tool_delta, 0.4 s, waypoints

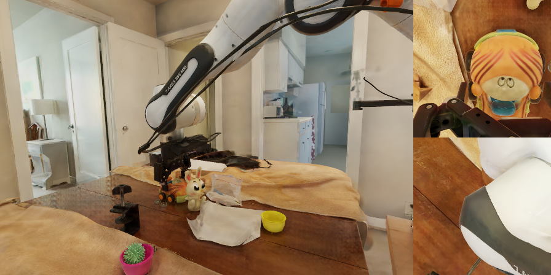R -118 250 709, 3 99 13, -61 12 -79, 89. Camera 294, 0 12 99, 100 3 0

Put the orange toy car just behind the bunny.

R508496433500501500500
